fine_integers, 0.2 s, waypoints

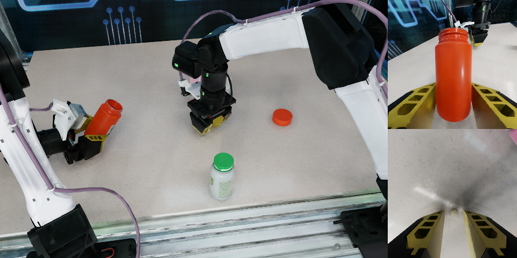R 318 11 14, 4 3 -100, 50 -87 0, 31. L 305 285 52, 47 -84 -26, -88 -44 -17, 52. Camera -294 136 620, 71 -9 -70, -14 -99 -1
31794,1143,1395,-30190,-8119,-676,3144,30527,28545,5210,17499,-12407,14886,5177

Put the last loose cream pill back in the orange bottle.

31794,1143,1395,-30189,-8144,-686,320,30614,28561,5301,17510,-12272,14909,3575
